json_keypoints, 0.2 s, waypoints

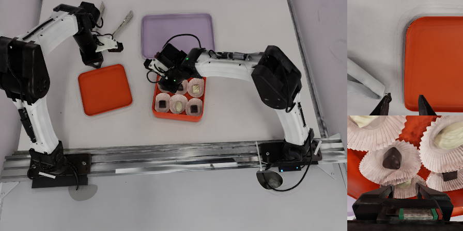R 287 22 30, 20 36 -91, -87 50 0, 39. L 377 280 62, 0 0 -100, -97 -23 0, 32. Camera -151 18 890, 34 -2 -94, -6 -100 0
{"right": {"points": [263.1, -20.3, 139.8, 313.0, 7.7, 30.2, 261.8, 37.0, 30.3]}, "left": {"points": [376.7, 279.1, 181.8, 351.6, 273.6, 61.7, 401.9, 285.6, 61.8]}}

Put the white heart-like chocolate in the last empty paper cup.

{"right": {"points": [263.0, -24.5, 204.0, 315.7, 8.0, 97.2, 265.6, 37.3, 97.2]}, "left": {"points": [376.4, 279.5, 181.6, 351.5, 274.0, 61.6, 401.6, 285.8, 61.7]}}
